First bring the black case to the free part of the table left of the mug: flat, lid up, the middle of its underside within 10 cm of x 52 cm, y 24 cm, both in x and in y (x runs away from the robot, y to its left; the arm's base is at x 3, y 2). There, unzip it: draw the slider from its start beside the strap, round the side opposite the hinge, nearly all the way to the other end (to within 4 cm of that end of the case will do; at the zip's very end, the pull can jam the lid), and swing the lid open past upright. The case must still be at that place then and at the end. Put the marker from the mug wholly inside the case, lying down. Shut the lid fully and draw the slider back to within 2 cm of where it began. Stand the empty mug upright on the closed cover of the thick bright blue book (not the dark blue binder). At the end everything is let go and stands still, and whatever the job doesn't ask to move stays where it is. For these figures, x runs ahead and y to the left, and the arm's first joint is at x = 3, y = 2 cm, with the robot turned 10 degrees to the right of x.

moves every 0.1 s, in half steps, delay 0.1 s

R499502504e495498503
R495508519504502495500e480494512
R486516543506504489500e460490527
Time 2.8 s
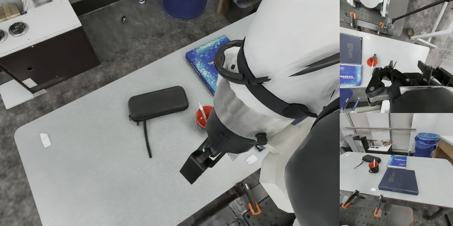C567 R522598265486598482428478434082e626513205

R476526571510508482500e431484547
R463536599513512477500e404482571
R449548623514514473500e381484596
R438562643514514470500e365492622
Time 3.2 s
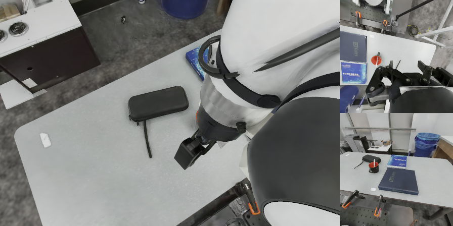C567 R521602273493599488425487435082e619512210

R427578657514514470500e356506649
R418594668511516473500e356522671
R412608676510516478500e363544688
R411622680508518484500e374566699
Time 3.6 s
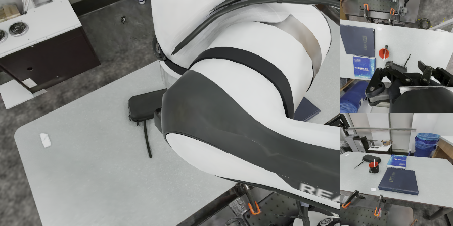C567 R514613294506600497420503440082e602512228

R412632681506520489500e392588706
R415638681504522498500e418610709
R420642677502524504500e440626704
R429642669500528510500e460640692
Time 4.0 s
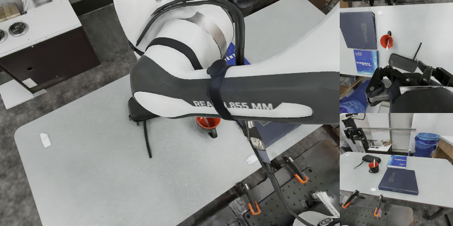C567 R505633319513599502416512447082e588522253

R440636663499530514500e480648674
R453630653499532517500e493650654
R465618642499534517500e507646632
R476604625499532517500e513636608
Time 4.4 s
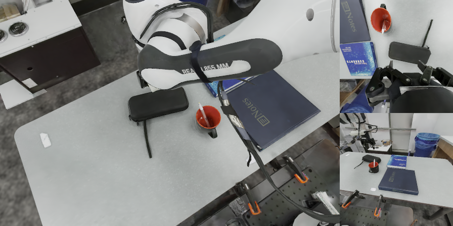C567 R500656344508600501409508460082e585542279

R481586606497530516500e513620585
R484566583499524514500e512596561
R486542558500518510500e508570540
R484518536501512506500e502542523
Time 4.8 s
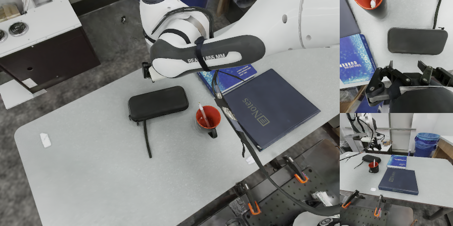C567 R500668356502600499405502470082e587555289

R484502520502508504500
R486492511
R491490508
R495492509
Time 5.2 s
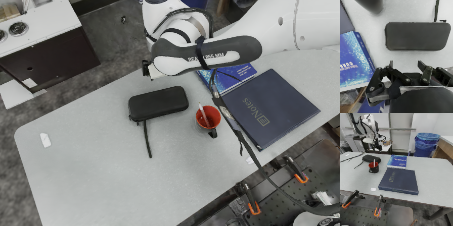C567 R498670358500600499404500473082e587560292

R498496509
R499498507
hold
hold
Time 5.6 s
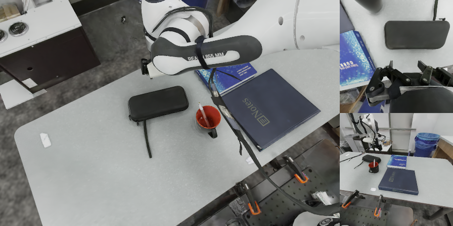C567 R498669360500600500403500474082e587560292

hold
hold
R504498498
R504498498
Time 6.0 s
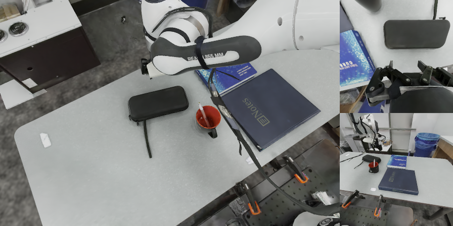C567 R498670360499600500403500475082e587560292

R504498498
hold
hold
hold
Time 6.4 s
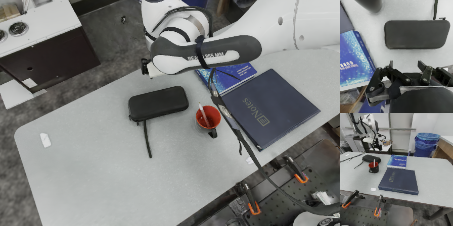C567 R498670360500600500403500475082e587560292

R472512487
R442526479
R435548475
R435568478
R458588489
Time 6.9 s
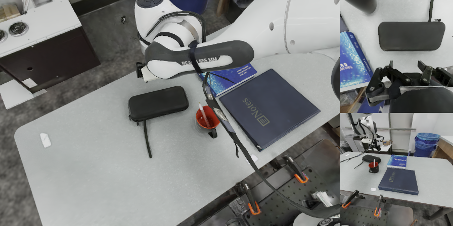C567 R492672356500600499403499474082e584563292

R477600500
R493584499
R495566493
R499536473503506503500
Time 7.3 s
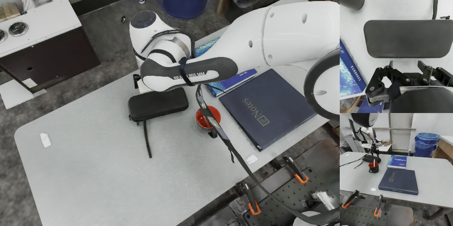C567 R490687353501600498403501474082e580571293

R502514453505510504500
R507502431506516502500
R517496416504518501500
R526492405504522498500
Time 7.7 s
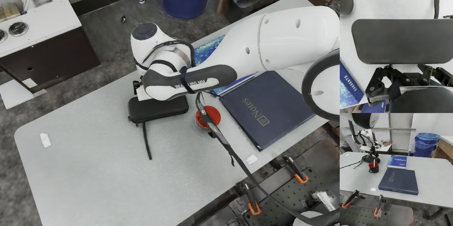C567 R488690347500600498402499480082e580571293

R531490402504522498500
R531488402506524499500
R531488402506524499500
R530490403506524499500
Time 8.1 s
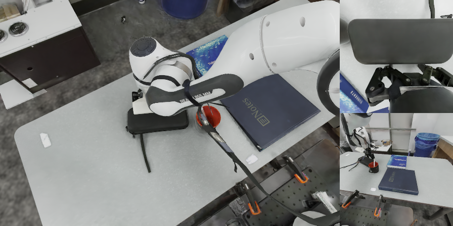C567 R488690334500600498400500491082e581564291

R530490403504524498500
R524492404504524498500
R519492404506524499500
R514490406506524499500
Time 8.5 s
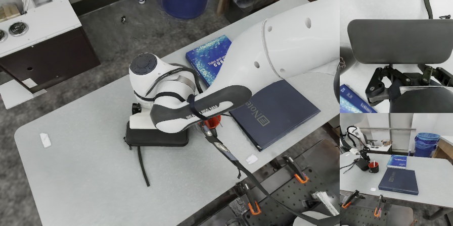C567 R489689320500600497400500503082e581557288

R513490408506524499500
R512490409506524499500
R509490409506524499500
R507490418507522501500
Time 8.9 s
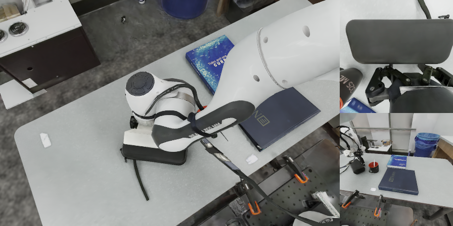C567 R488689305501600497401501516082e578552283

R506490425506522502500
R509490451506516502500
R513490474504510501500
R515492491503506503500
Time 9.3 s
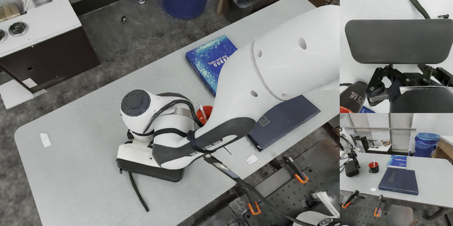C567 R487689295501600498403502523082e576549280

R514492499
R513494500
R513492500
R511492499
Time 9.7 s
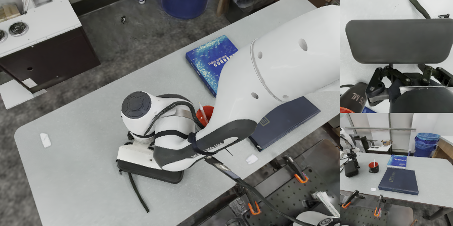C567 R488689295501600499403501524082e576548279

R508492499
R503494497
R500496497
hold
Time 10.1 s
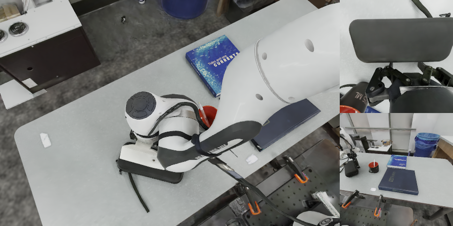C567 R489688295500600500403500525082e576546278

hold
R497504500
R499504502
R497504500
R497504500
R497504500
R497504500
R497504500
R497504500
R497504500
R497504500
R497504500
R496502502
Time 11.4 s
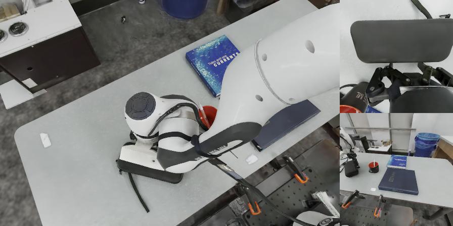C567 R489688295500600500403500525082e576546278

R496500502
R496500502
hold
R502454523
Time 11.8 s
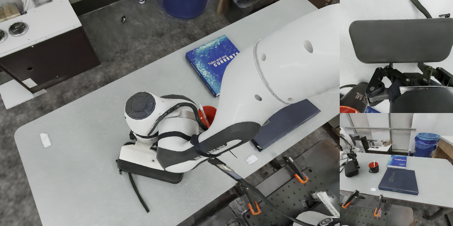C567 R489688295500600499403500525082e576546278

R507408545
R506386546497478500495
R511378540497456497495
R505402509494434495490
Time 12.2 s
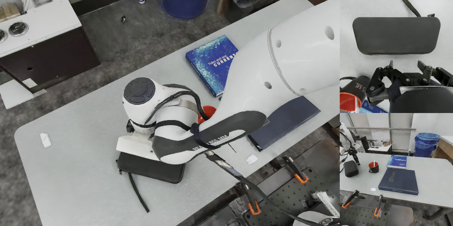C567 R487679300497600498402498522079e580544278

R498428480489420494494
R486456460486412491489
R478474451484408492494
R471486450484408492488
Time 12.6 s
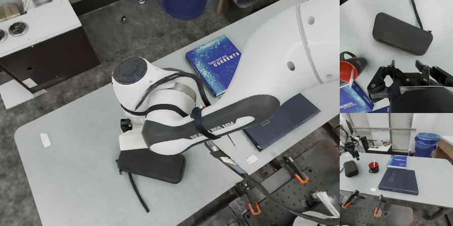C567 R485667298501600493403500477064e583542279

R467494452482408490493
R464498455483408489489
R462500458486408486494
R460500460489406486489
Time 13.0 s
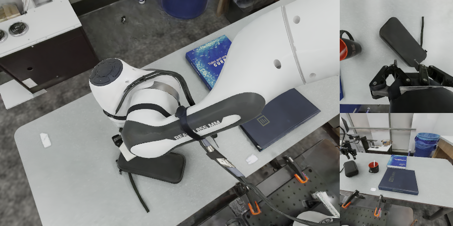C567 R480666291508599487419499441054e580546280

R459500462491406485493
R458500463493406484489
R460500467495406483494
R458500469498408480489
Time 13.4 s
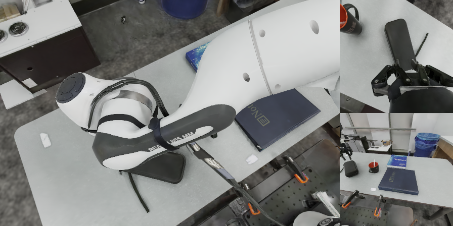C567 R474666283522597489460498408039e570554279

R457500470500408482494
R457500470502408481491
R457500473504408480500
R459500474505408481500
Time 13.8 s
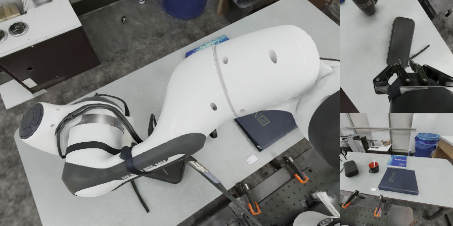C567 R469667276531595499500499400030e561560275

R458500476508408481500
R458502479511408483500
R457504480514408483500
R458508482515408484500
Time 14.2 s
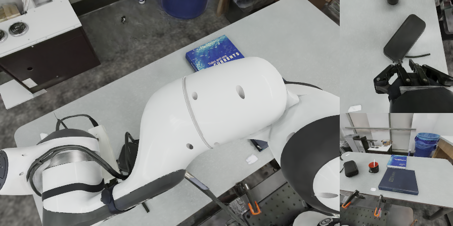C567 R462669269533592518550499414029e551564266

R460512483518408484500
R466520491519412487500
R473528496519416490500
R483520505513442493500
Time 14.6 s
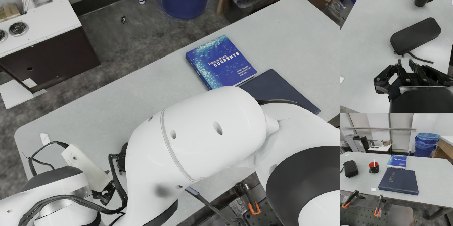C567 R457672265528589535579499439029e547566261

R491510511510464498500
R493498515506482499500
R492492516506488502500
R493490515506490502500
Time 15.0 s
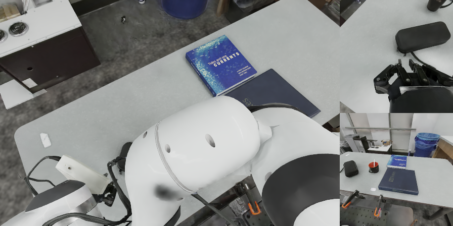C567 R456675264524587542589498454029e546566260

R493490515506492502500
R497490510506494502500
R499490507
R502490504
